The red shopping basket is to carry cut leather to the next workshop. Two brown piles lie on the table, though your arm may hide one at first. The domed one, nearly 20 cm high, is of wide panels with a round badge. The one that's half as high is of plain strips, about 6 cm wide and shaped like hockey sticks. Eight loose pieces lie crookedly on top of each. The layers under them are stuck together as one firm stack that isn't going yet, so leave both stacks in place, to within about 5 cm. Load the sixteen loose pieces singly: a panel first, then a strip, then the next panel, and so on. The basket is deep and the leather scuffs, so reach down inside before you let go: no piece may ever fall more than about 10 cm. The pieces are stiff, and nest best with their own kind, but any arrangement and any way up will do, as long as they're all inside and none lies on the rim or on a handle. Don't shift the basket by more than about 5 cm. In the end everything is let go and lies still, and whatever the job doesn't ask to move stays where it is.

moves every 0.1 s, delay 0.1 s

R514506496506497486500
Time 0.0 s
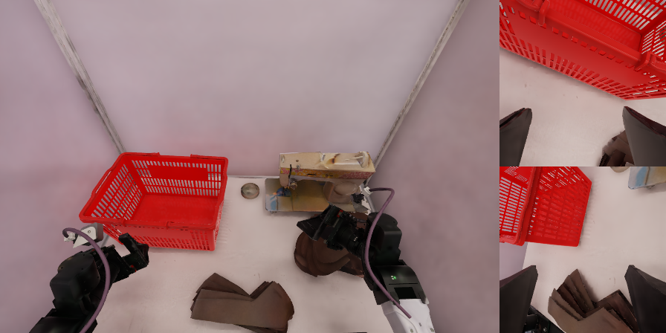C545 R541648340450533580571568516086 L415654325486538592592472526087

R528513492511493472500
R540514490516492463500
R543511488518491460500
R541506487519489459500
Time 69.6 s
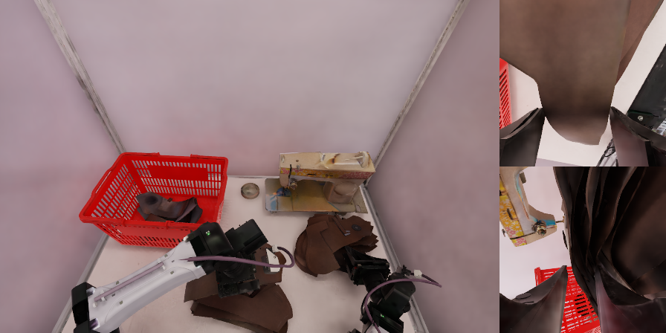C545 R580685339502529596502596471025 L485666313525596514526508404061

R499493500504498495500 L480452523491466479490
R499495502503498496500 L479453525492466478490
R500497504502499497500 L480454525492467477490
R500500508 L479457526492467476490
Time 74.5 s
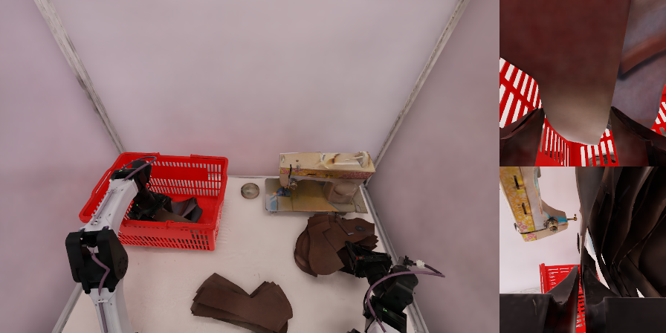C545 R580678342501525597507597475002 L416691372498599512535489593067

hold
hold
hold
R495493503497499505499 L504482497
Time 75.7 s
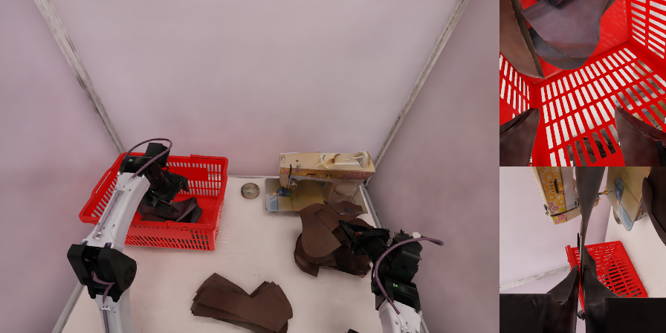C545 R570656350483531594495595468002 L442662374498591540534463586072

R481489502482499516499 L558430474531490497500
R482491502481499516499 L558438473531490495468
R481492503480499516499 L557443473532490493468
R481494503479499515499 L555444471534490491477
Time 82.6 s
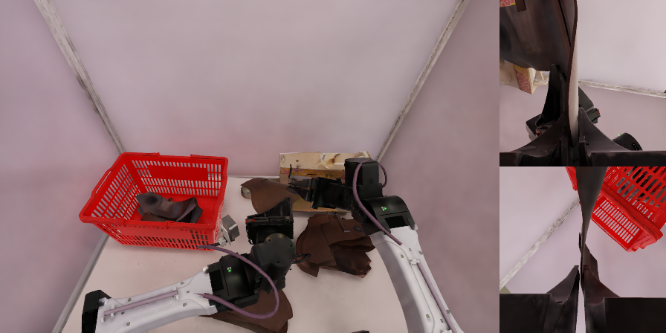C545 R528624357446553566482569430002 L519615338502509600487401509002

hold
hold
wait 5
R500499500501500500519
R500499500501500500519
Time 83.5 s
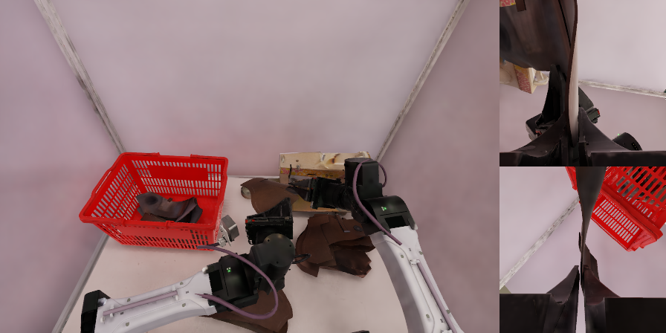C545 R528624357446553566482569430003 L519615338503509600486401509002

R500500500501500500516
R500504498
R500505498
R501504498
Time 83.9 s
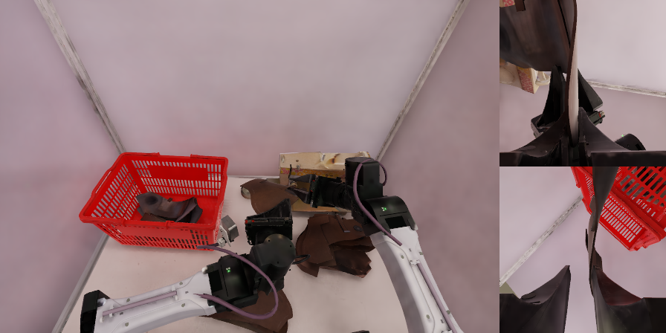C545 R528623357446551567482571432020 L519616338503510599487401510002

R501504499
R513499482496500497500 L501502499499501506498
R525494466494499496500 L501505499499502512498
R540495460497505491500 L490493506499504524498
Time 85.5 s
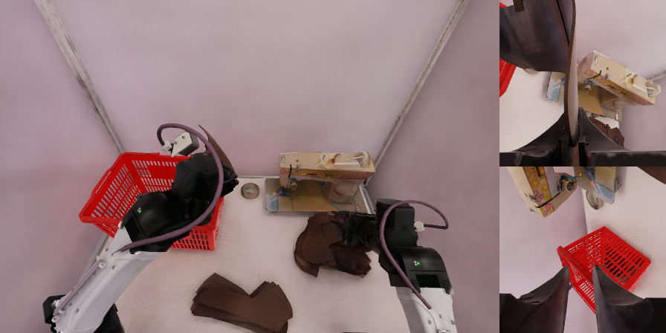C545 R561642342497564577488576436023 L483604354505526596583445510002

R549541504497519475500 L460556524478512538498
R549541503496519475500 L460560523477512535498
R548541502496518475500 L459562522476512533498
R547539502496518475500 L459565524475512532498
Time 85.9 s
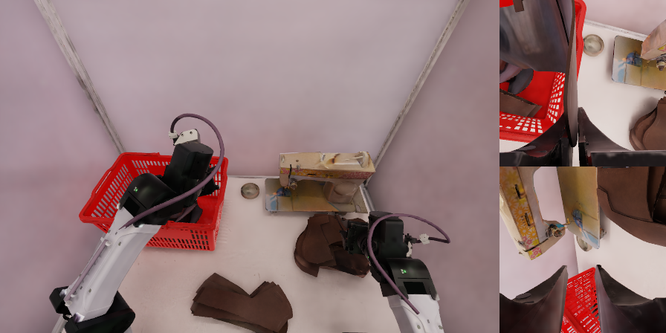C545 R573657342523564574493576436025 L466622361499551586598485511002

R547538501496518475500 L459571526474512532498
R546535502496517476500 L460577529473512532498
R545534502496517477500 L460579530472512531498
R542532503496514479500 L461577533474512529498
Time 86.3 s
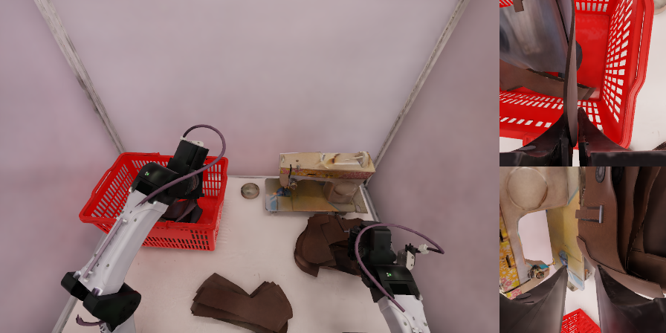C545 R583669343543559568498576435025 L452644367486572568598518501002

R540532503495513481500 L462576534475512527498
R537528504494511485500 L468571532479511524498
R533525505494509487500 L473563530482511521498
R527520506494507490500 L480552528487509517499
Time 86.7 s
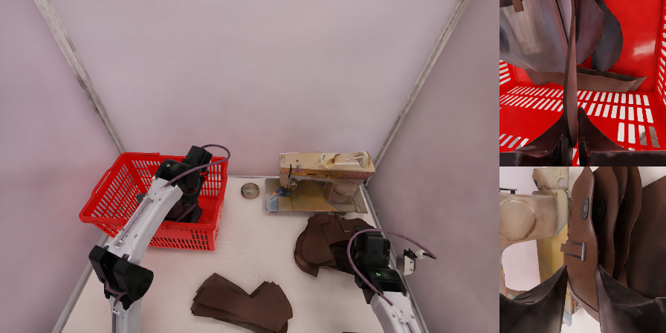C545 R590677344554555564500575434025 L443664373475583551592537485002

R523518505494505492500 L484543528491508514498
R520516503493504494500 L486534526495505511499
R519516500493504495500 L487528523498503510498
R514515497492503495500 L489517520501501508498
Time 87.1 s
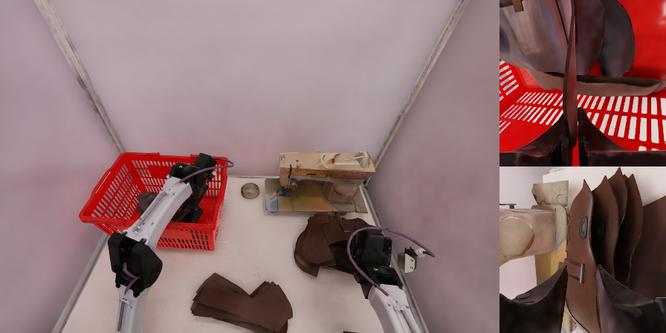C545 R595679347558553562501576435025 L440678377470587540585543470002

R509514496492502496500 L491510517503500506499
R506514495492501497500 L492506515504499504499
R506513494492501497500 L493505514504498504498
R506514494492501497500 L493505514504498504499
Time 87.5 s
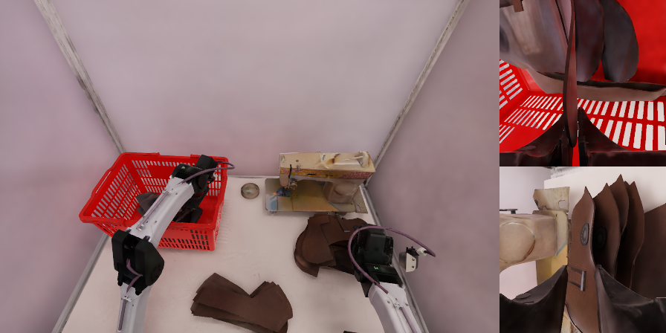C545 R596680348559552561501576435025 L439680378469586540583545468002

R506514494492501497500 L493504513504498504498
R505513494492501497500 L493504512504498503498
R504509494494501498500 L495502509503498502498
R503505495496502498500 L497500505
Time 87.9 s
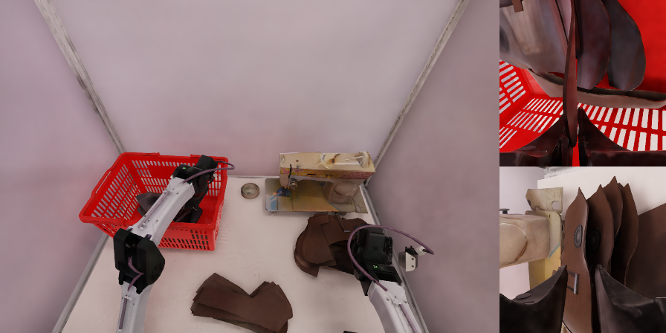C545 R597682348560554559502573431025 L438681381466584542583548470002

R503503495497502499500 L499500502
R502503496
R501502497 L502499500
L502498500
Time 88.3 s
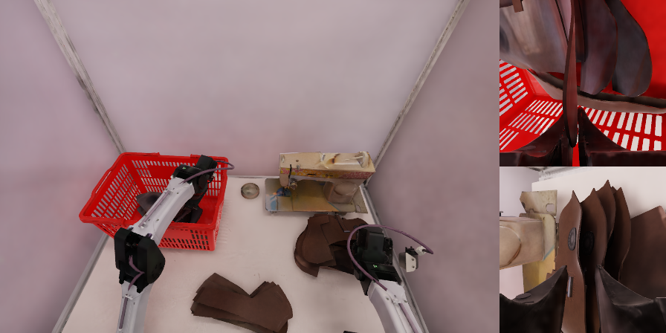C545 R598683346561555557502571429025 L437682381465584542582549471002

L502498500
L502498500
L501498499
R500499501 L501498499
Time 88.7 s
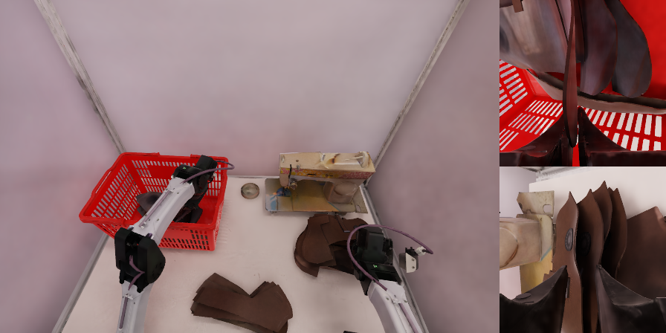C545 R598683346561555556502570429025 L437682382465584542582549471002

R500498501 L501498499
R500498501 L501498499
R500498501 L501499499
R500498501 L501500498
R500498501 L501500498
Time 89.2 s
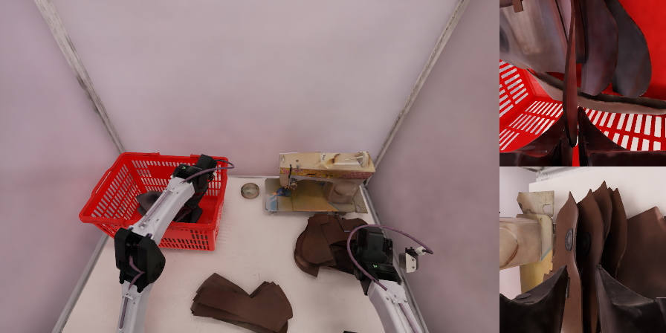C545 R598683346561555556502570429025 L437681382465583543582549471002

R500498501 L500500498
R500498501
R500498501
R499498502
R499499502 L501500499500500500519
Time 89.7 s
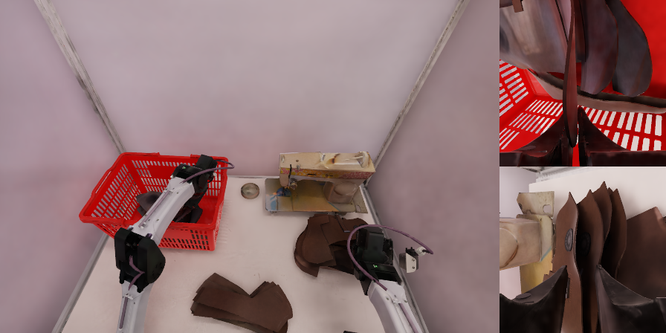C545 R598683346561555556502570429025 L437681382465584542582549471002

R499498501 L501500499500500500519
R499498501 L501500499500500500516
R499499501
R499499501
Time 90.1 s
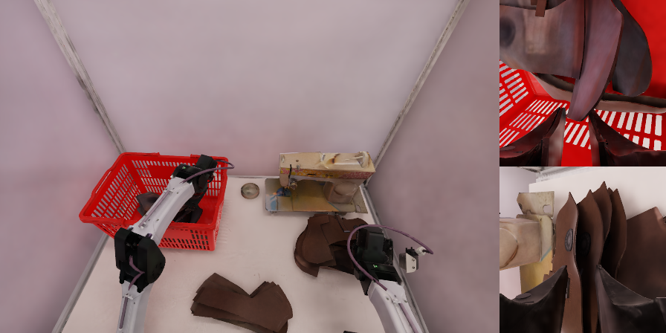C545 R598683346561555556502570429025 L437681381465584542582549471020

R499499501
R499499501
R499499501 L506485488498501500500
R500499501 L512470477496501501500
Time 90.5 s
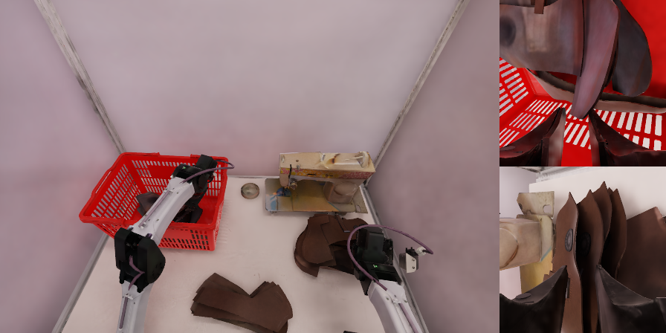C545 R598683346561555556502570429025 L437681381465584542582549471020

L520449469499508498500
L526437464501515495500
L528436452500525492500
L531424445501533489500
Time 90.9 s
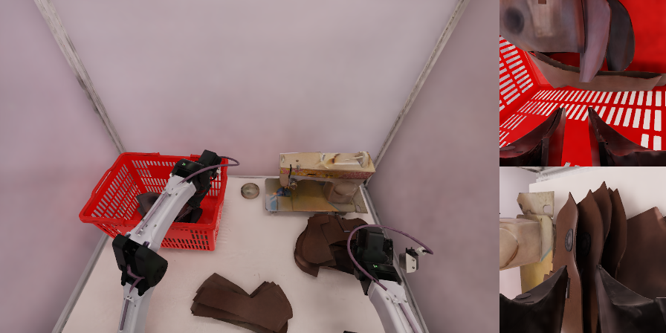C545 R598683346561555556502570429025 L443669375469584544580548465020

L535424437502538486500
L539436431499541486500
L543465427492543488540
L546491426486543491540
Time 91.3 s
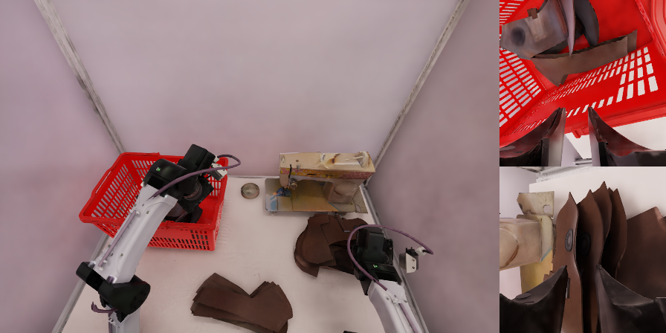C545 R598683346561555556502570429025 L454643355501584555568540438030

L547516425480543495540
L548526426479543495521
L548535431478542495517
L547538436479542494507
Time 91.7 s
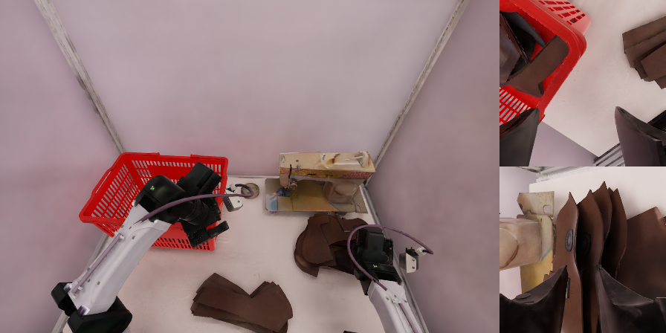C545 R598683346561555556502570429025 L465649335518592536542526413075

L549546444479541493500
L551553451480541491500
L552562456480540490500
L553567459481540488500
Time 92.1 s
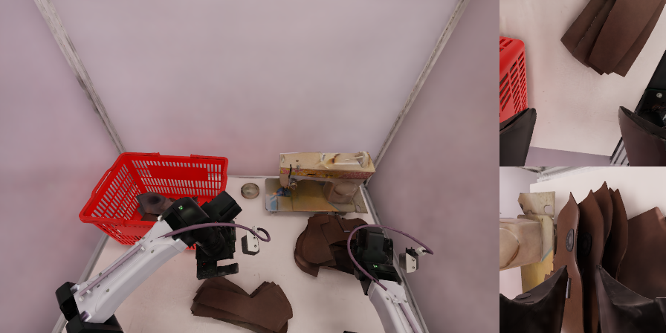C545 R598683346561555557502571429025 L476665318524597505507504400079

L546567464483532489500
L539568469485526491500
L526556476489516494500
L517543482492510495500
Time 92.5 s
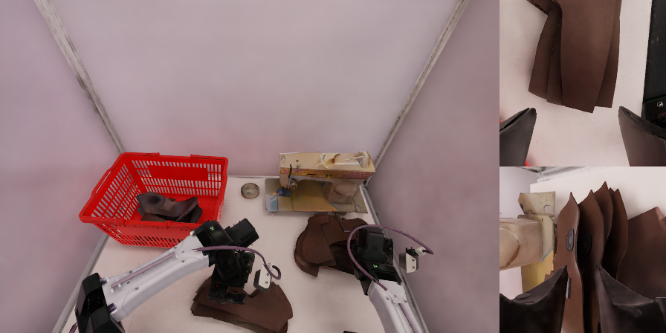C545 R598683346561555557502571429025 L485685307524595482479487403079

L513523488495506495500
L512511492496504494500
L510505494496504495500
L508505493495503496500
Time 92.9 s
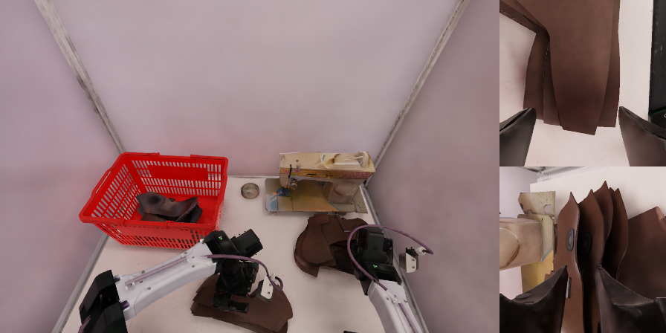C545 R598683346561555557502571429025 L487692305525595480475486404079

L506505491495503497500
L505505491494503497500
L504505492495503498500
L503504494496502499500
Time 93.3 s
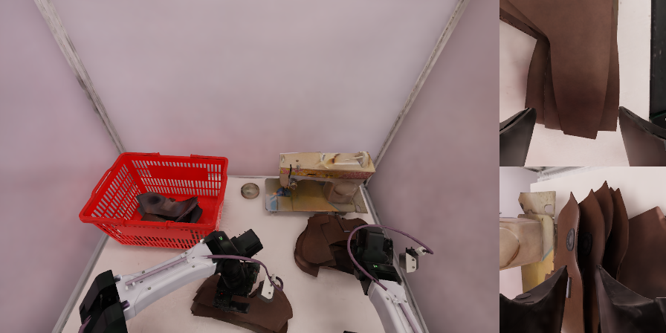C545 R598683346561555557502571429025 L488692304526594478473485405079

L502503496
L500502498
hold
hold
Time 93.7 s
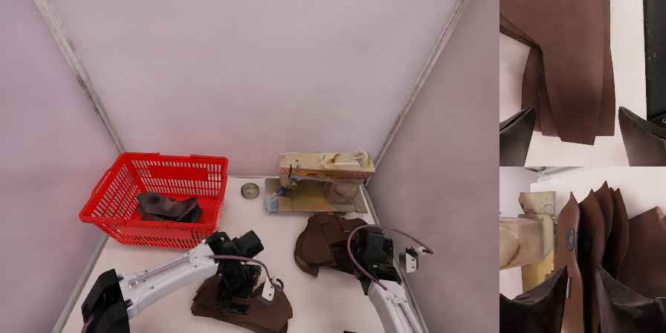C545 R598683346561555557502571429025 L489694303527593474472482406079

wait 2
L503502502501500498500
L506505503502500495500
L504507502501500495500
L502507501501500495500
L501502501501500495500
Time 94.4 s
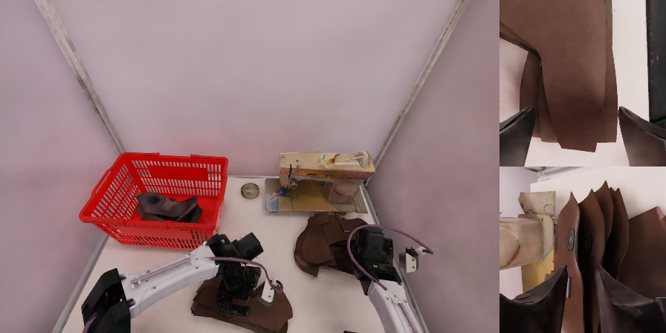C545 R598683346561555557502571429025 L489697302527593474471482406079

L500499500501500496500
L501495502502500496500
L503492503502500495500
L503492503503500495500
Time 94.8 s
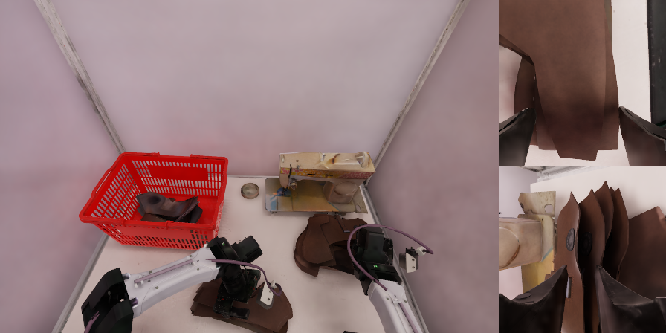C545 R598683346561555557502571429025 L489699302528592473470481406079

L502493503502499496500
L501494502502499496500
L502494502502499496500
L501495501502499497500
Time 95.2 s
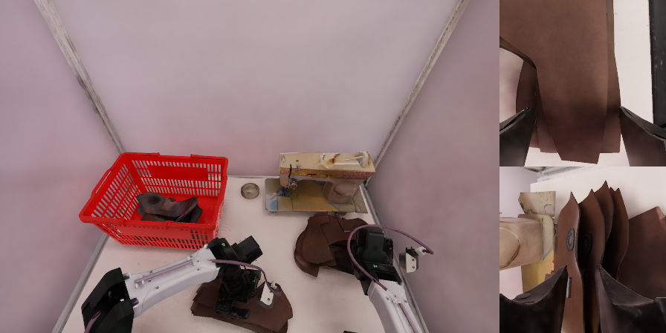C545 R598683346561555557502571429025 L489700302528592473470482406079

L501495501502499497500
L501495501502499497500
L501495501502499497500
L501494502502499497500
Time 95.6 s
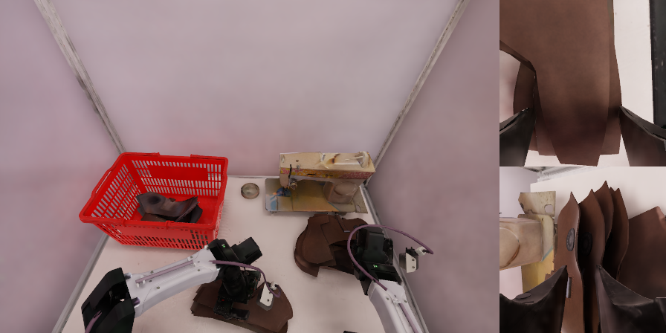C545 R598683346561555557502571429025 L489701301528592472470481406079

L502492503503499497500
L502492503503499497500
L502492503503499497500
L502492503503499497500
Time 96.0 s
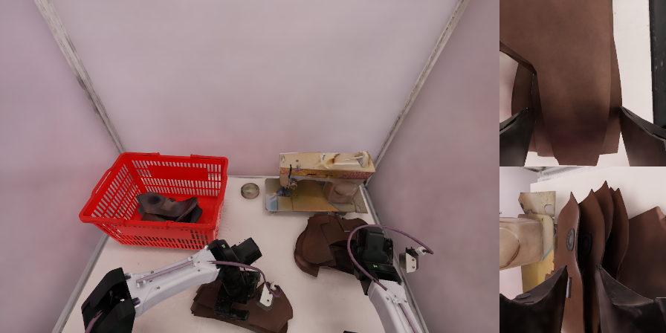C545 R598683346561555557502571429025 L489702301528592472470481407079

L502492503502499497500
L501494502
L499497501
hold
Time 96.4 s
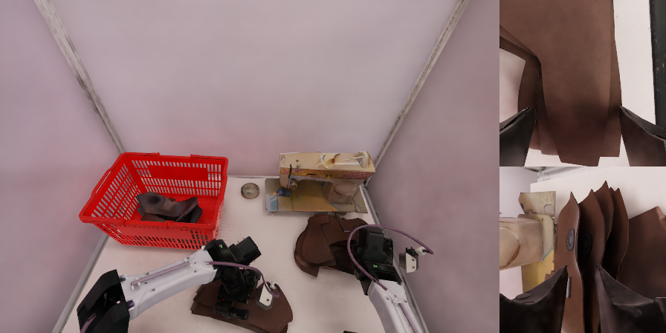C545 R598683346561555557502571429025 L489700302531591474470484406079

hold
hold
hold
hold
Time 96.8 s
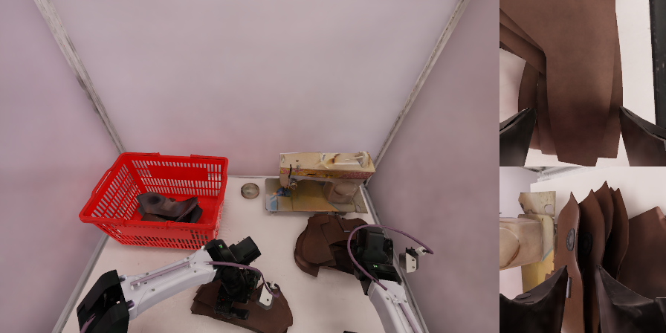C545 R598683346561555557502571429025 L489700302531591474470484406079

hold
L498493501
L497487503
L497482504
L499479505
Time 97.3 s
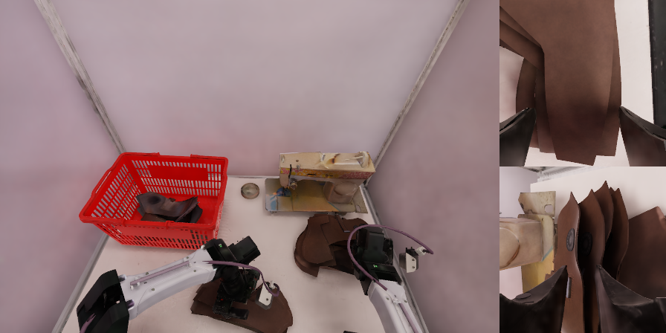C545 R598683346561555557502571429025 L488698302530592474471483406079

L500484503
L500489500
L500494500
L501494500
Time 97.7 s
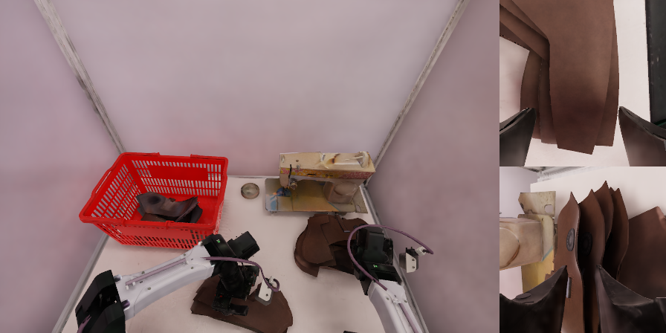C545 R598683346561555557502571429025 L488696303530592474472483406079

L502495501
L502494501
L502495502
L501497501
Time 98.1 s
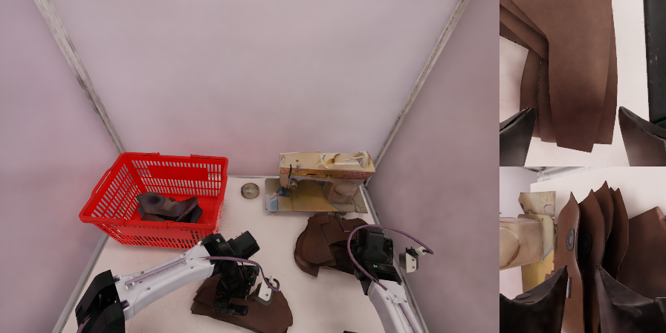C545 R598683346561555557502571429025 L488695303531592474471483406079

hold
hold
hold
L501503499501502501500
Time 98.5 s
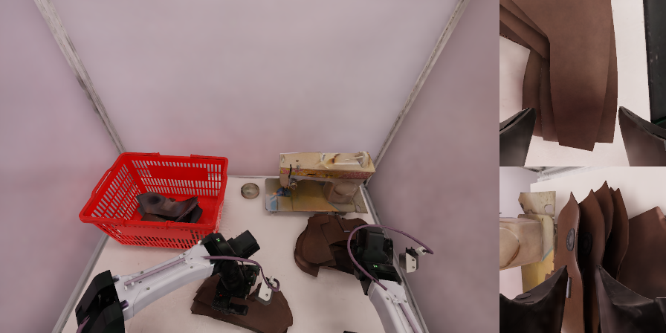C545 R598683346561555557502571429025 L488694303531592474470483406079

L502506499502504502500
L503508497502505503500
L504511496502506504500
L504512496501505504500
L504513496501505505500
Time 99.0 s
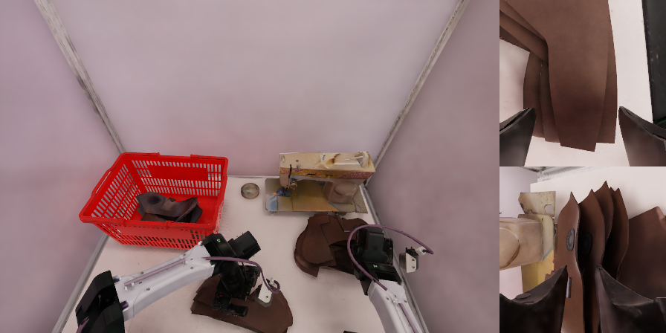C545 R598683346561555557502571429025 L489694302530592474467484407079

L503513499501503504500
L502513501501502504500
L501514501501501504500
L501515501501501504500
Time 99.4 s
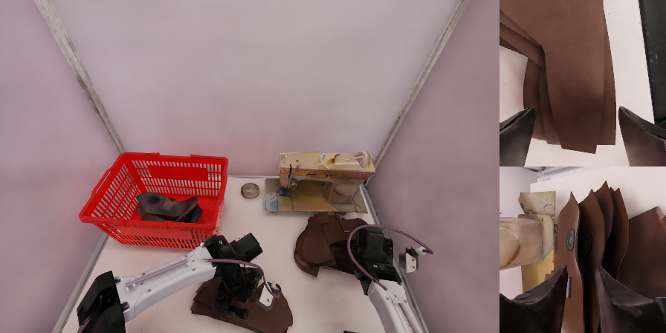C545 R598683346561555557502571429025 L490694302530592473465485408079

L501516501501501504500
L501517500501501504500
L501518500501501504500
L501520499500501505500
L500521499500501505500
L499521498500501505500
L498520498500501505500
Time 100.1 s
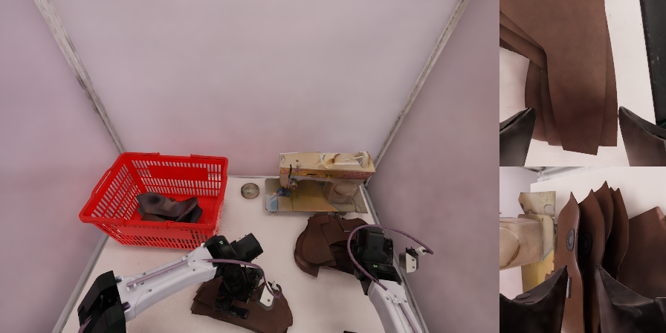C545 R598683346561555557502571429025 L490695302530592474464485408079

L498520498500501505500
L498519498500501505500
L498519498500501505500
L498519498500501505500
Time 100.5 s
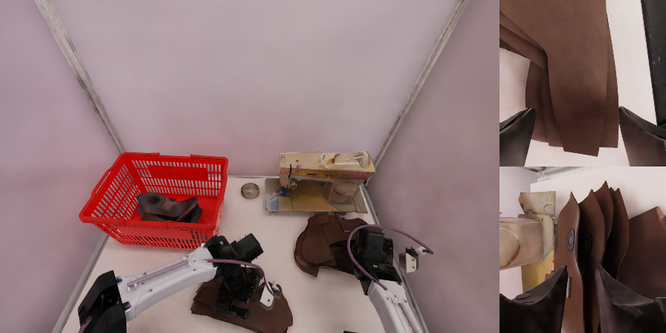C545 R598683346561555557502571429025 L490695302530592474464485408079

L497517498500500505500
L498511500500500504500
L500504501
hold
